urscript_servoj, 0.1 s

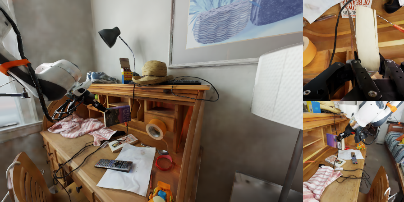R joints -20 3 13 -132 -114 173 117, 607 -26 254, 70 -19 -69, 25 97 -2, 29. Camera 318 -598 435, 77 61 -19, 62 -79 1
servoj([-0.3554, 0.0598, 0.2266, -2.3052, -1.9849, 3.0261, 2.0365])
rq_move(170)

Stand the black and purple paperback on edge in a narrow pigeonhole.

servoj([-0.3572, 0.0908, 0.2158, -2.2693, -1.9073, 3.0390, 1.9405])
rq_move(254)
